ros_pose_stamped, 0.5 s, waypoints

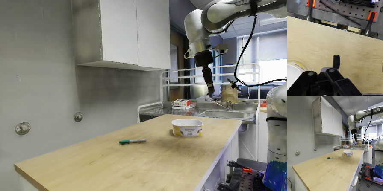R 254 41 261, -20 -8 -98, -22 97 -3, 57. Camera 69 810 295, 59 -81 -6, -81 -58 -4
pose: {position: {x: 0.2543, y: 0.0409, z: 0.2610}, orientation: {x: 0.109, y: -0.988, z: 0.028, w: 0.107}}
gripper: {position: 0.0573}

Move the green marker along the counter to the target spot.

pose: {position: {x: 0.4437, y: 0.1020, z: 0.1937}, orientation: {x: 0.252, y: -0.966, z: 0.014, w: 0.056}}
gripper: {position: 0.0463}
